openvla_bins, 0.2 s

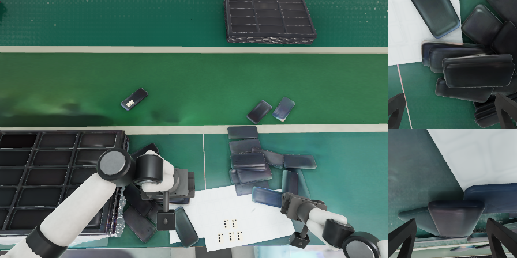R 334 236 695, 8 -5 100, -97 -23 6, 70. L -67 174 600, -2 47 88, -100 1 -2, 90. Camera 754, 2 -45 -89

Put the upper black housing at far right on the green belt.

128 129 131 128 128 128 199 128 128 128 128 128 128 253
